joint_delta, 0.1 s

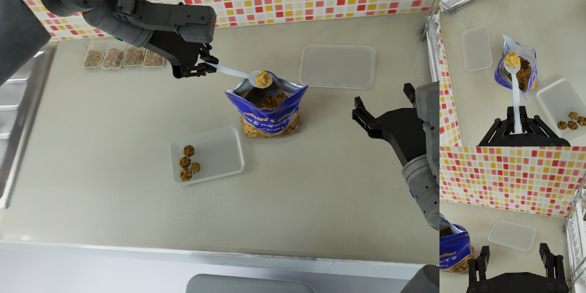R joints -1 8 33 -126 -8 49 55, 469 -328 215, 93 25 -27, 26 -96 3, 72. L joints -113 18 108 -66 -56 23 -62, 522 -44 254, 10 -54 -84, -96 19 -23, 8. Camera 147 -205 778, 38 23 -90, 9 -97 -21

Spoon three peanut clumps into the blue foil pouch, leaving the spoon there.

L465467520468554500515492
